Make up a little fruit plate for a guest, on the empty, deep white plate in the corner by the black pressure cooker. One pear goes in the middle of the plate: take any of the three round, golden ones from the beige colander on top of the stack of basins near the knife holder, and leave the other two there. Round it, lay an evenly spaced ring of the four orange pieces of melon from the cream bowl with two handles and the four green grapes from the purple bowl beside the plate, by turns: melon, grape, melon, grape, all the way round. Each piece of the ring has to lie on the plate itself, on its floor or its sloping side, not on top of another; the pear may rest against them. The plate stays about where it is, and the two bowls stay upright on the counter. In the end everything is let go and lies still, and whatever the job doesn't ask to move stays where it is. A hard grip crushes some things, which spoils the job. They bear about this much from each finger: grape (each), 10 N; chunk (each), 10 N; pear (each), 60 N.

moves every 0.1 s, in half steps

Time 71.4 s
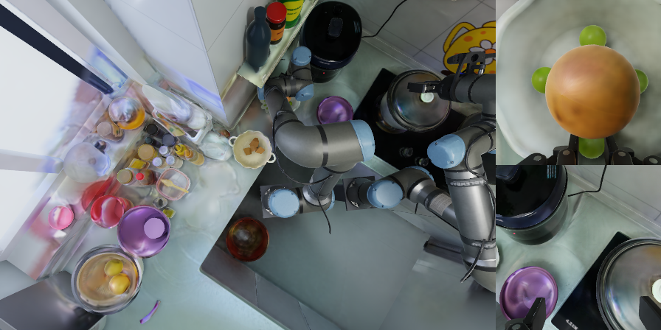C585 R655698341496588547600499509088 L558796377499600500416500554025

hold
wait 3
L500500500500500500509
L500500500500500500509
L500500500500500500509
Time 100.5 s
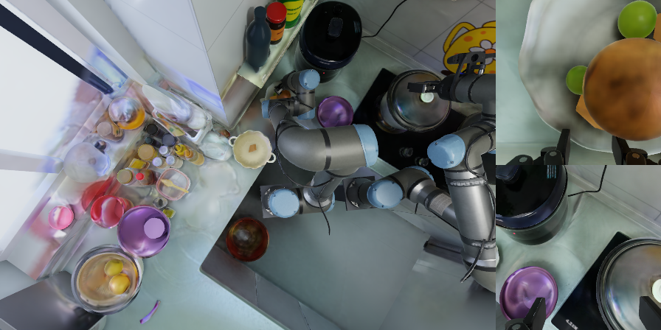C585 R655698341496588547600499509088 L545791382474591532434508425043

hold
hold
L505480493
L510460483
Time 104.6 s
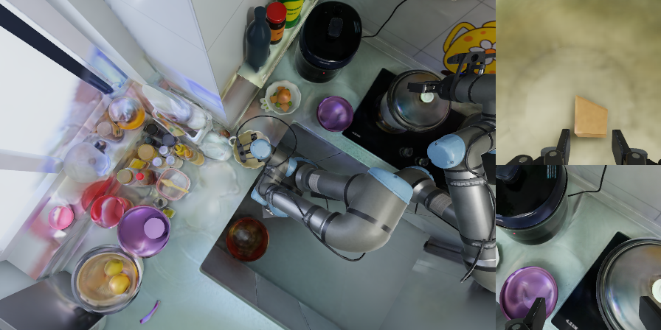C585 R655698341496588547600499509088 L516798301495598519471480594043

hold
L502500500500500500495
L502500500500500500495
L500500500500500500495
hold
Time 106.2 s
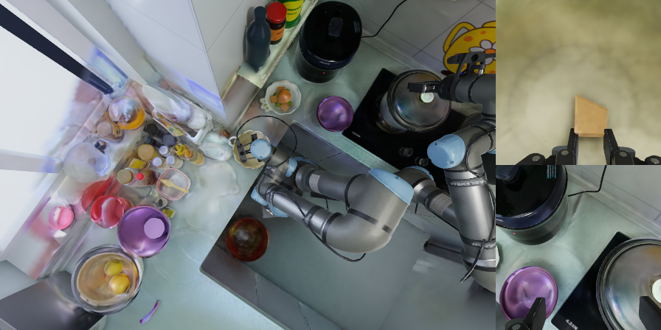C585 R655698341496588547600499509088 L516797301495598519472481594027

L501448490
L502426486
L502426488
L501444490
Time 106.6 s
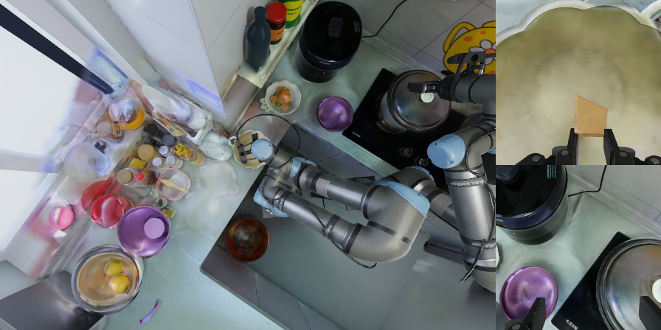C585 R655698341496588547600499509088 L517787299495598519472480594027

L501474496
L498488498
hold
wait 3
L502480498
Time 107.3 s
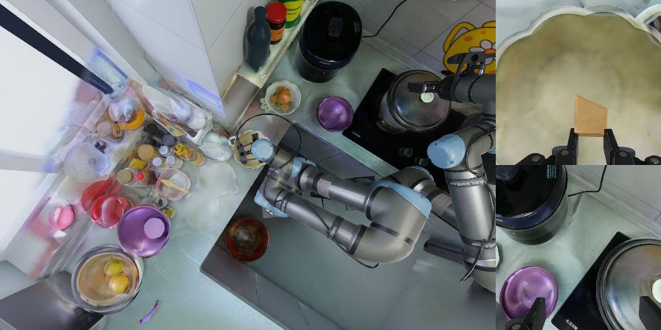C585 R655698341496588547600499509088 L517783298495598519472480594027

L506460497
L537448513496498497500
L564452533493498495500
L601470562487500490500
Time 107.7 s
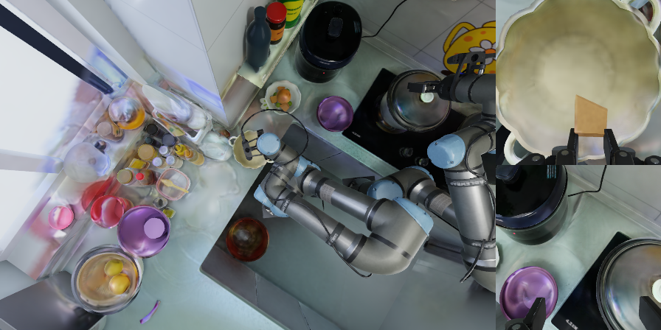C585 R655698341496588547600499509088 L525775302497599516471484594027

L615484576485500490500
L618494595488500486500
L607494603492498485500
L595496618498500482500
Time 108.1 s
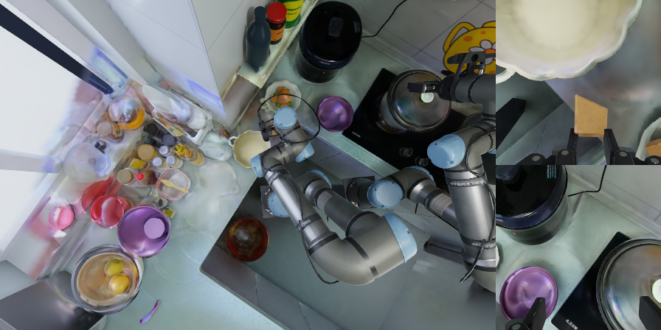C585 R655698341496588547600499509088 L545773320506599510470493595027

L590496623500500482500
L581496630504500482500
L577496632507498481500
L570496635509498481500
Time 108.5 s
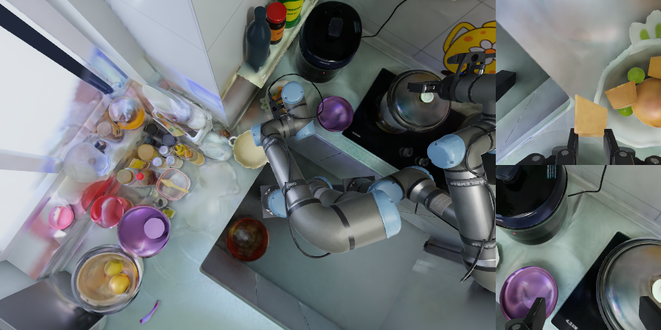C585 R655698341496588547600499509088 L560772344518598513469493595027

L568496636509500479500
L563500628509500481500
L558502619509500481500
L531536581506498485500
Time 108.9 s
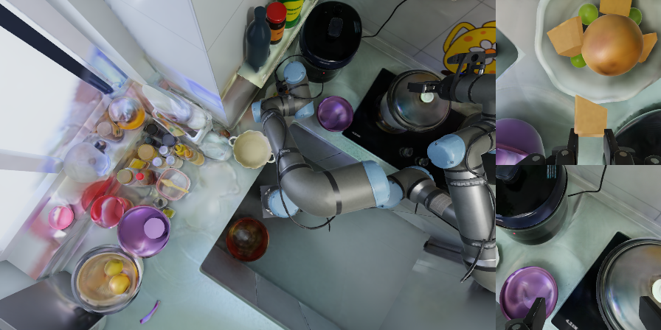C585 R655698341496588547600499509088 L571772366530594518468492594027

L507566549504500486500
L480596511500500488500
L474600500499500490500
L475578493499500494500
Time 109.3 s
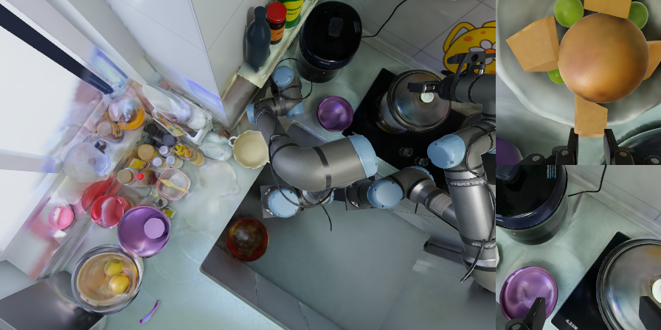C585 R655698341496588547600499509088 L569788370536591519467493594027

L484552496
L494522497
L498512498
hold
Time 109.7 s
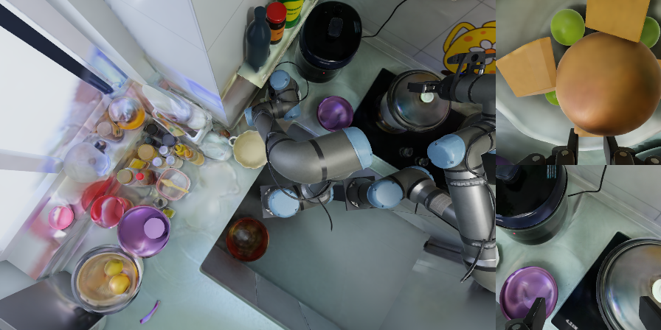C585 R655698341496588547600499509088 L567792370537591519467494594027

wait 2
L500502500500500498508
L500502500500500498508
L498500500500500498508
hold
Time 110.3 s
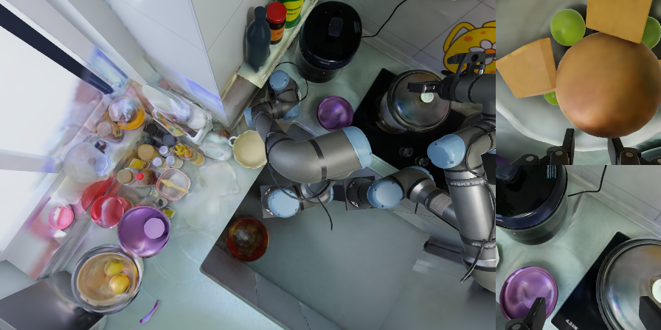C585 R655698341496588547600499509088 L567792370538591519467494594035

hold
hold
hold
L492482497
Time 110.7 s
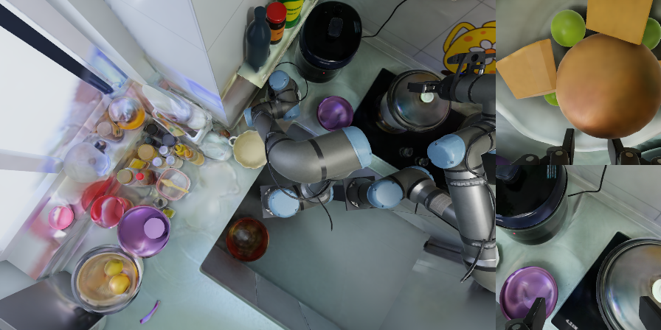C585 R655698341496588547600499509088 L567792369538591519467494594035

L487464492
L477428491494500511500
L475404493489500523500
L487410504478500545500
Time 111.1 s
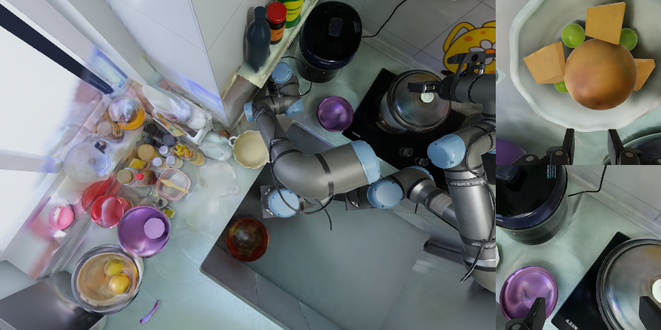C585 R655698341496588547600499509088 L563780368529595514468496595035

L506434515472500559500
L516466518475500551500
L513482512483500534500
L505496505492498513500
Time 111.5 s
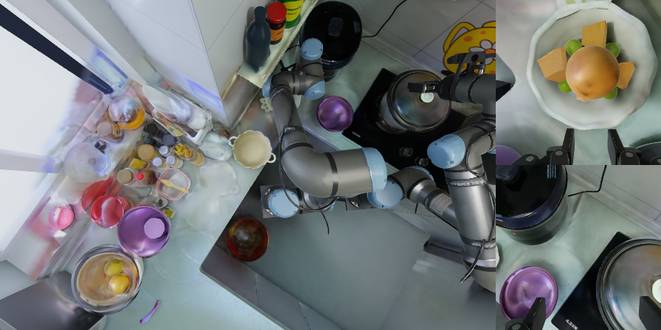C585 R655698341496588547600499509088 L565773370501600501468500595035

L503498505497500506500
hold
hold
hold
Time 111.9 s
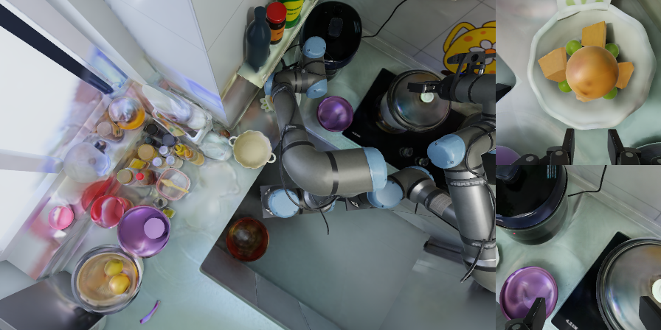C585 R655698341496588547600499509088 L565773370500600500468500595035

hold
hold
hold
hold
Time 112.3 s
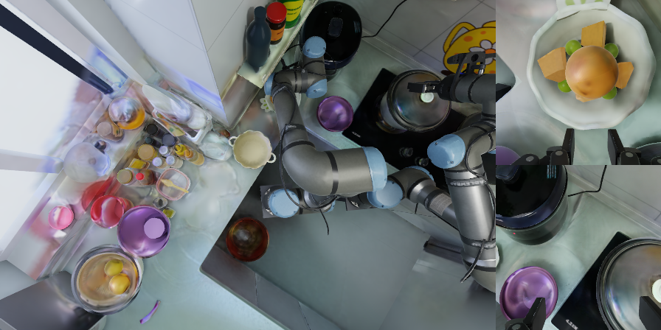C585 R655698341496588547600499509088 L565773371500600500468500595035

hold
hold
hold
hold
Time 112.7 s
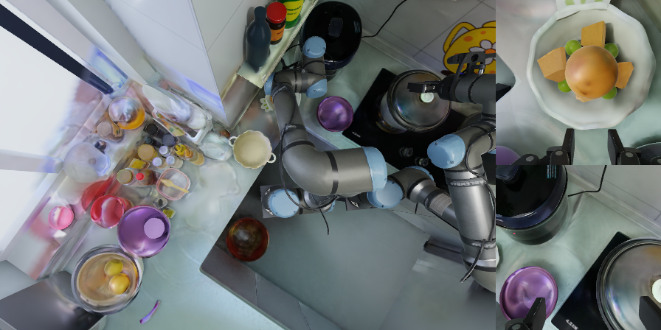C585 R655698341496588547600499509088 L565773371500600500468500595035

hold
hold
hold
hold
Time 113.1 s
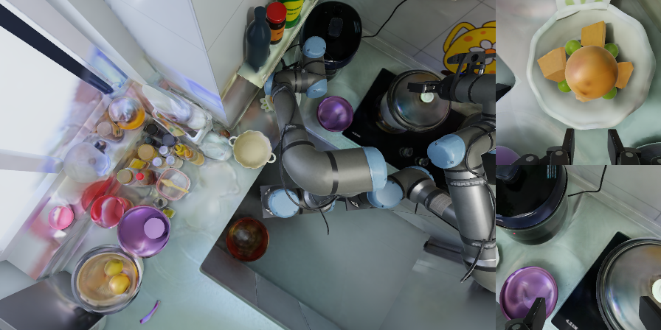C585 R655698341496588547600499509088 L565773371500600500468500595035

done
